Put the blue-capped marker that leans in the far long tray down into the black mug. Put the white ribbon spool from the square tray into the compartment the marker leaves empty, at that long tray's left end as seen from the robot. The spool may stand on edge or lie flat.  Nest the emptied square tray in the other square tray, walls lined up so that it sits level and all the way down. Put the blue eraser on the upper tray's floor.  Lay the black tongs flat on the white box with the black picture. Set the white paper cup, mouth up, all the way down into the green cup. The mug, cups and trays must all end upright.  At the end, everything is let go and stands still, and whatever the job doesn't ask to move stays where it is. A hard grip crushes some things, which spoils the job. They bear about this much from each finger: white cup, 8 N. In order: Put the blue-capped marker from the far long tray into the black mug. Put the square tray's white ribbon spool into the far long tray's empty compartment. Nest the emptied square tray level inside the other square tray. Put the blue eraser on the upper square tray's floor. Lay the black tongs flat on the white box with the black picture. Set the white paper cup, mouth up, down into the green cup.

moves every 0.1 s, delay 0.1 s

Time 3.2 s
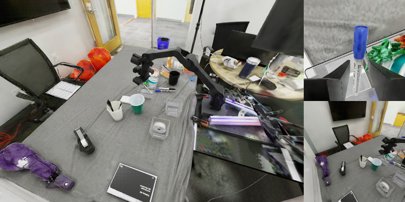C548 R478656438481597515558499581028

R499507501
R499507501
R500506500500500500481
R501505500500500500481
R501505500499500499493
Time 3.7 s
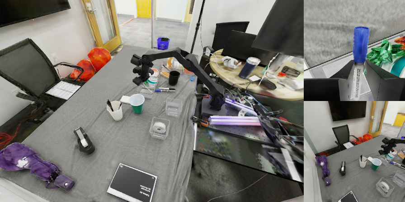C548 R478657439480597516559499581015

R501505500
R500504499
R501503500
R501497499500500500506
R501493499
R501488500500500501500
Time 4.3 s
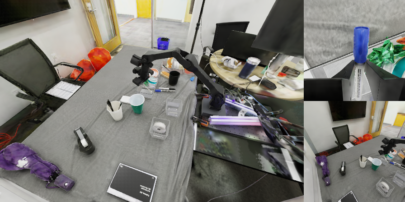C548 R478657439481597515558499581013

R500485500
R500484500501500502500
R500484501501500502500
R501484500
R500483500501500502500
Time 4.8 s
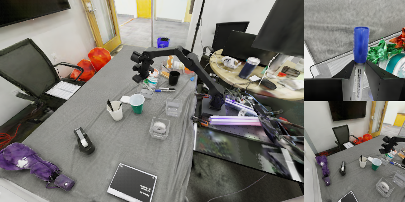C548 R478651439479597515558500581013

R500489501
R500490501
R500488501501500501500
R501484501
R500484500501500502500
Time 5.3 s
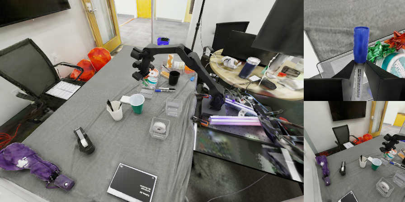C548 R478644439477596516558500581013

R500483500
R500484501501500502500
R500483500
R501485501501500502500
R500490501
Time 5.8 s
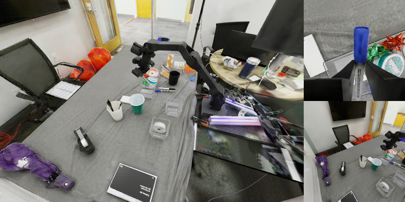C548 R478637439474595517558501581013

R500497500
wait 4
R501499502
R503496505500501501500
R506494512501502503500
R510491517503502505500
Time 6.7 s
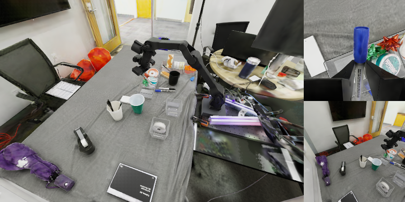C548 R478634440473594518559501581013

R513489520504503507500
R518487524505504507500
R522485526506504508500
R527485528506505509500
R531485527507505510500
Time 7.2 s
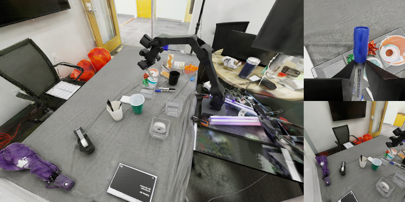C548 R487628452463589528564503577013

R535485525508506510500
R539487523509506509500
R542489520509505508500
R544490516510506508500
R544490512510506508500
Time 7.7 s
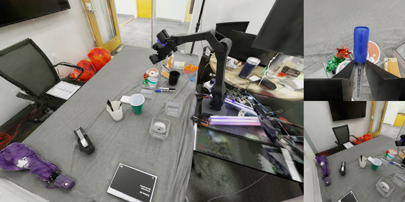C548 R505622464453577544570503571013

R543493509510505508500
R543495506510505507500
R540497503509505506500
R535498500508505505500
R530498499507504504500
